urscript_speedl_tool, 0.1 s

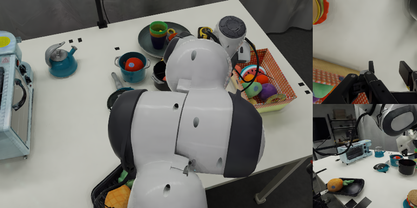R 206 780 685, 5 93 37, -70 -23 67, 45. Camera 926, 0 82 57, 100 0 0

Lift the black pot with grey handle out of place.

speedl(in_tool([0.106, 0.151, 0.014, -0.15, -0.32, -0.68]), a=5)
rq_move(155)
